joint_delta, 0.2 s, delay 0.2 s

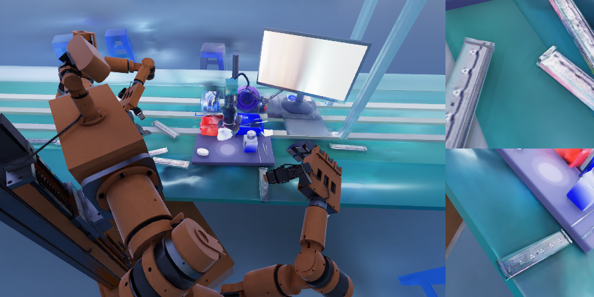R joints 117 -73 -56 -111 71 81 -1, 408 -306 264, -46 54 -70, -78 12 61, 114, tips -129 -32 146, -226 -161 109, -203 -194 106, -176 -220 93. L joints -139 -13 -26 101 -144 -110 -36, 196 423 96, 55 -7 -83, -10 -99 1, 87, tips -133 48 137, -180 148 125, -153 175 125, -127 200 113. Camera 9 -557 845, 40 56 -72, 82 -58 0

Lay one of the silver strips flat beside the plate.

Rt500500500i500500500m500500500r500500500 L502273506459546532445479t499506496i519483504m519482503r518482504
